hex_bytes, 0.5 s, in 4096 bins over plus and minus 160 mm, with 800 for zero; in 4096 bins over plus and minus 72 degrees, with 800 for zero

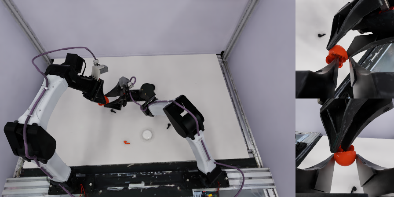R -193 734 418, -97 -19 -16, -16 -1 99, 49. L -206 714 409, 62 77 14, 67 -42 -61, 24. Camera 918, 0 86 50, 100 0 0

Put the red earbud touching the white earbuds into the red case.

8008007FF800800800EAA7EF80C7038007FD7FDBC2
